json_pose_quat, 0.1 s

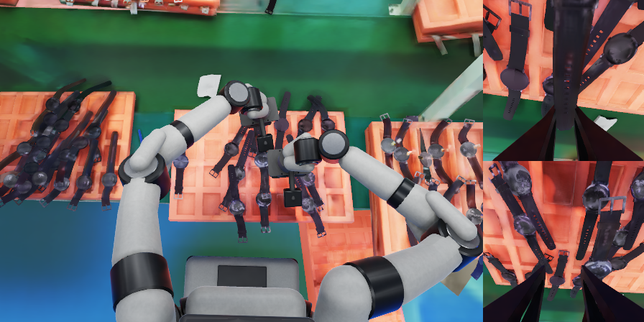R 369 -95 153, 12 0 -99, -11 99 -1, 39. L 520 -16 111, 13 3 -99, -23 97 0, 19. Camera 53 15 1171, 31 1 -95, 4 -100 1
{"right": {"position": [0.369, -0.095, 0.153], "rotation": [0.060, -0.055, 0.997, -0.004], "gripper": 0.039}, "left": {"position": [0.520, -0.016, 0.111], "rotation": [0.066, -0.116, 0.991, 0.008], "gripper": 0.019}}

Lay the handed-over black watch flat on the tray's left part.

{"right": {"position": [0.371, -0.123, 0.154], "rotation": [0.057, -0.060, 0.997, 0.006], "gripper": 0.040}, "left": {"position": [0.522, 0.013, 0.107], "rotation": [0.069, -0.106, 0.992, 0.008], "gripper": 0.012}}
